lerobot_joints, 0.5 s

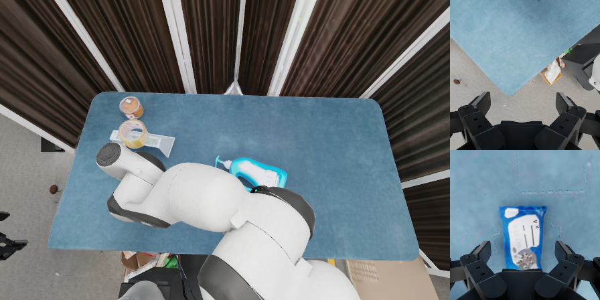R joints 33 47 23 -93 -24 135 137, 412 297 27, 0 0 -100, -90 43 0, 85. L joints 29 -41 17 -152 12 111 33, 221 500 316, 0 -1 -100, -65 -76 0, 85. Camera 240 -5 870, 36 1 -93, 5 -100 1
{"right_j1.pos": 32.8, "right_j2.pos": 47.4, "right_j3.pos": 23.2, "right_j4.pos": -93.1, "right_j5.pos": -24.2, "right_j6.pos": 135.4, "right_j7.pos": 137.0, "right_grip.pos": 100, "left_j1.pos": 29.4, "left_j2.pos": -41.4, "left_j3.pos": 17.2, "left_j4.pos": -152.1, "left_j5.pos": 11.7, "left_j6.pos": 111.3, "left_j7.pos": 33.4, "left_grip.pos": 100}

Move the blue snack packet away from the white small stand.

{"right_j1.pos": 33.2, "right_j2.pos": 48.3, "right_j3.pos": 22.7, "right_j4.pos": -93.0, "right_j5.pos": -24.4, "right_j6.pos": 136.2, "right_j7.pos": 137.1, "right_grip.pos": 100, "left_j1.pos": 29.4, "left_j2.pos": -41.4, "left_j3.pos": 17.2, "left_j4.pos": -152.1, "left_j5.pos": 11.7, "left_j6.pos": 111.3, "left_j7.pos": 33.4, "left_grip.pos": 100}
